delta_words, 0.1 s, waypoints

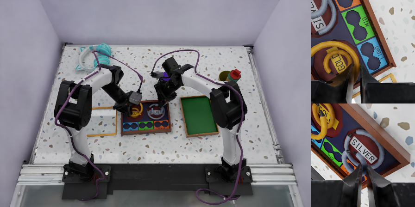R 37 907 488, -52 85 -5, 67 44 59, 9. L -107 900 435, 62 69 -38, -35 -19 -92, 9. Camera 964, 1 88 48, 100 -1 0

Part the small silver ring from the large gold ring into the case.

R left 7 down 9 away 8 tipaway 2 cw 1 tipright 1 close 9 L right 1 up 3 near 7 tipnear 4 tipright 3 close 9
